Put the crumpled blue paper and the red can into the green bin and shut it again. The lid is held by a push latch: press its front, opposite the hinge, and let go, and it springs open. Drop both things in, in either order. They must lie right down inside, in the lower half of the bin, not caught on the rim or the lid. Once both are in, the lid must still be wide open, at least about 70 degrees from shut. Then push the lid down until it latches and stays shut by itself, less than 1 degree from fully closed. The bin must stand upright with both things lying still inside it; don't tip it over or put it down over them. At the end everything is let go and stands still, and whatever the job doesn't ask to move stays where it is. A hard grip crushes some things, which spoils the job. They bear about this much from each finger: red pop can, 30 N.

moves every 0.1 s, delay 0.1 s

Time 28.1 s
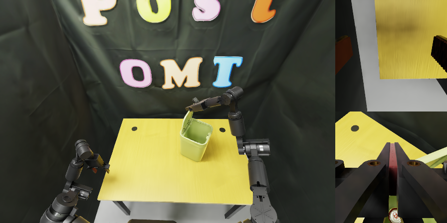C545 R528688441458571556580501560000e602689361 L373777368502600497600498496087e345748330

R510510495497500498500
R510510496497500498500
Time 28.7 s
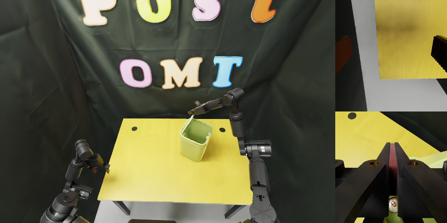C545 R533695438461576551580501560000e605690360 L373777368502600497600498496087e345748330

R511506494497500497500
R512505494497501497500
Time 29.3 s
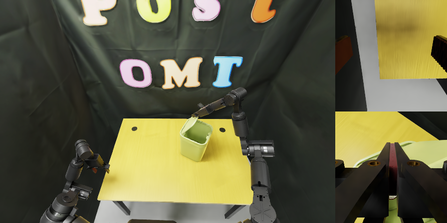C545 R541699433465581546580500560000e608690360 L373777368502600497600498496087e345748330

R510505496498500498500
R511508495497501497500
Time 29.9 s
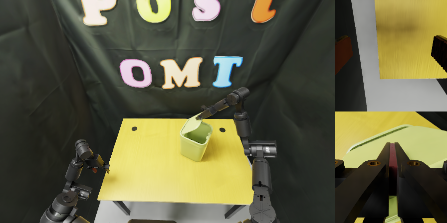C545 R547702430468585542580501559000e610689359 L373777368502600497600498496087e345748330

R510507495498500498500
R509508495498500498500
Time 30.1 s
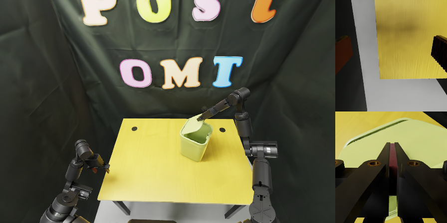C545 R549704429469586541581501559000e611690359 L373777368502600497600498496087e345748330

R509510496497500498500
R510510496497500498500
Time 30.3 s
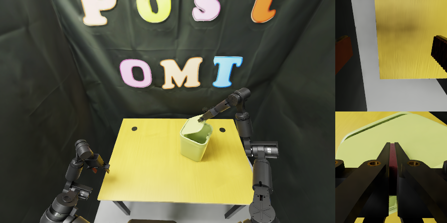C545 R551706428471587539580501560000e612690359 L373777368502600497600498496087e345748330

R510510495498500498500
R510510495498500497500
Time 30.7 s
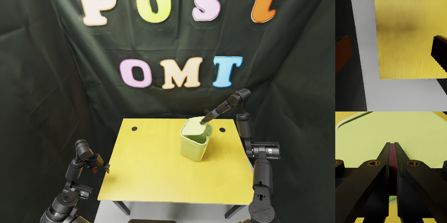C545 R554710426473589536580500560000e614691358 L373777368502600497600498496087e345748330

R507510496497501498500
R507512497
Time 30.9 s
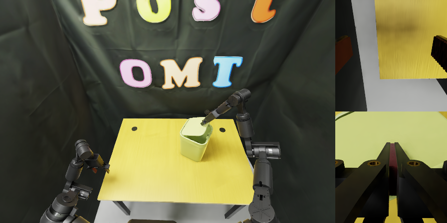C545 R556712425474590534580500559000e614691358 L373777368502600497600498496087e345748330

R508512497498500498500
R508512496497500498500
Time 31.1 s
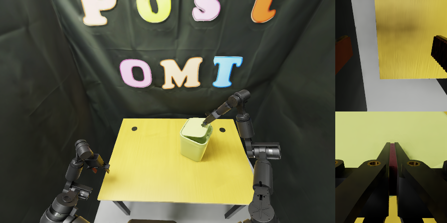C545 R558715424476592532581500559000e615692358 L373777368502600497600498496087e345748330

R507512496497500498500
R508513496497500498500
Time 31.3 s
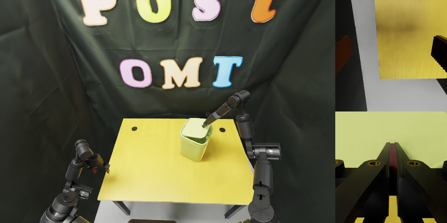C545 R559716424477592531581501559000e616693357 L373777368502600497600498496087e345748330

R507511497498500498500
R505511498498500498500
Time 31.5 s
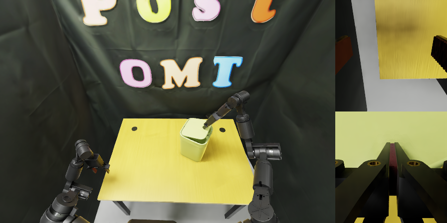C545 R560719423478593529581501559000e616693357 L373777368502600497600498496087e345748330

R505513498497500498500
R505514497497500498500
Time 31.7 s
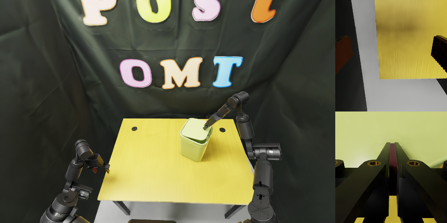C545 R561721422479594528581500559000e617694357 L373777368502600497600498496087e345748330

R505514497497500497500
R505514498497500497500
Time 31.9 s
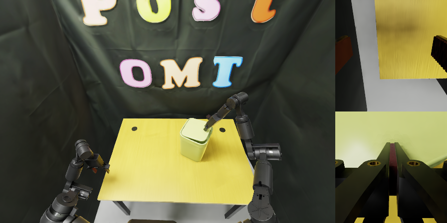C545 R563724422481595526581500559000e617695357 L373777368502600497600498496087e345748330

R505514498497500498500
R504511498498500498500
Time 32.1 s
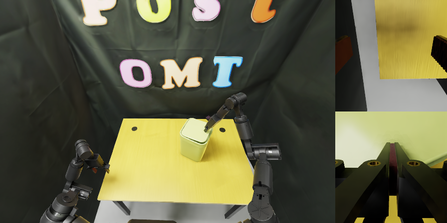C545 R564727421483596523581500559000e617695357 L373777368502600497600498496087e345748330

R502509499
R501507499
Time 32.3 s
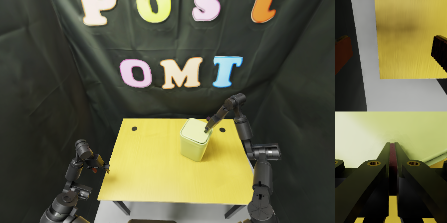C545 R564729421484596522581500559000e617696357 L373777368502600497600498496087e345748330

R501506499
R500505500
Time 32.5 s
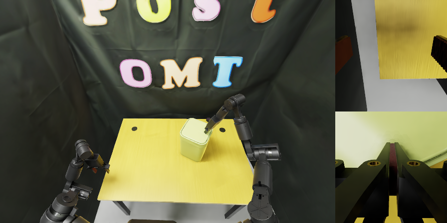C545 R564731421484596522581500559000e617697356 L373777368502600497600498496087e345748330

R500504500
R500503500
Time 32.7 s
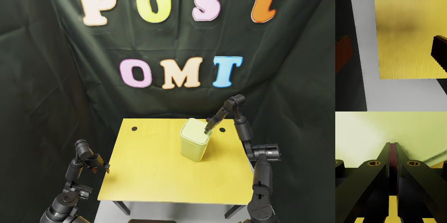C545 R564731421484596522581500559000e617697356 L373777368502600497600498496087e345748330

R500502500
hold
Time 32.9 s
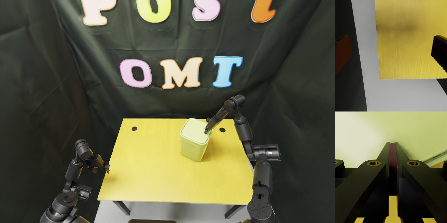C545 R564731421484596523581500559000e617697356 L373777368502600497600498496087e345748330

R500491500
R500480499
R514467493500500500540
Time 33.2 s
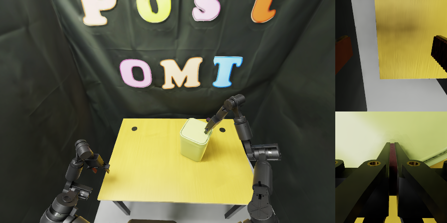C545 R564730421484596522581500559000e617696357 L373777368502600497600498496087e345748330

R527458486500500500540
R533455484500501500540
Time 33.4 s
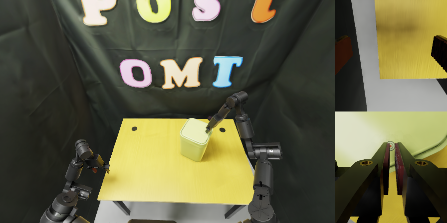C545 R568723418485597521581500559016e618692357 L373777368502600497600498496087e345748330

R533455485500501501540
R520474492500500501540
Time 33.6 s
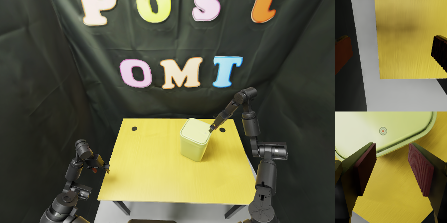C545 R575714415485597521581500559045e621687356 L373777368502600497600498496087e345748330

R506492498501500500534
R500500500500500500519
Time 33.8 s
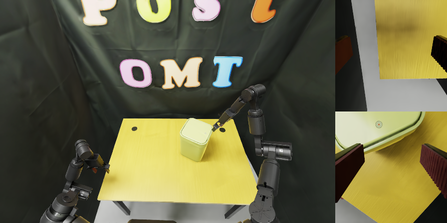C545 R578709413484596521581501559072e623684355 L373777368502600497600498496087e345748330

R500500500500500500507
hold
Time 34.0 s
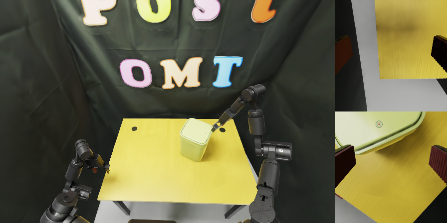C545 R578709413484596521581501559083e623684355 L373777368502600497600498496087e345748330

hold
hold
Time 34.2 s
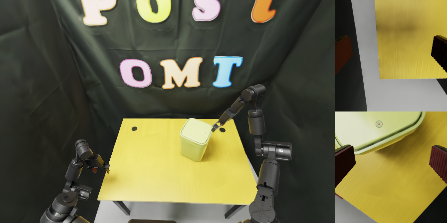C545 R578709413484596521581501559083e623684355 L373777368502600497600498496087e345748330

hold
hold
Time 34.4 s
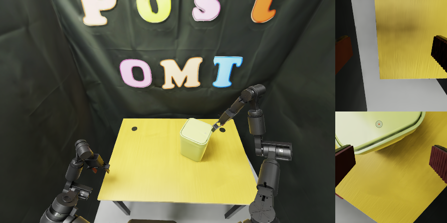C545 R578709413484596521581501559083e623684355 L373777368502600497600498496087e345748330

hold
hold
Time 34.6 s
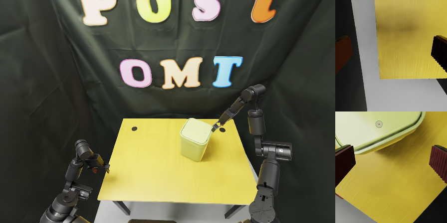C545 R578709413484596521581501559083e623684355 L373777368502600497600498496087e345748330

hold
hold
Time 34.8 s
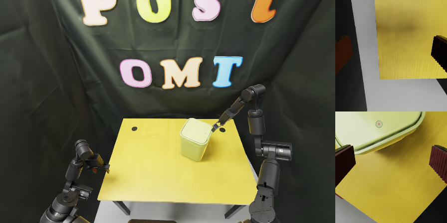C545 R578709413484596521581501559083e623684355 L373777368502600497600498496087e345748330

hold
hold
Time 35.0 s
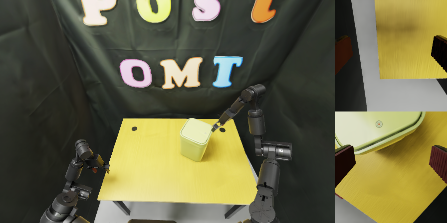C545 R578709413484596521581501559083e623684355 L373777368502600497600498496087e345748330

hold
hold
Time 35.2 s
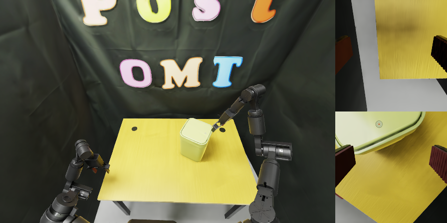C545 R578709413484596521581501559083e623684355 L373777368502600497600498496087e345748330

done
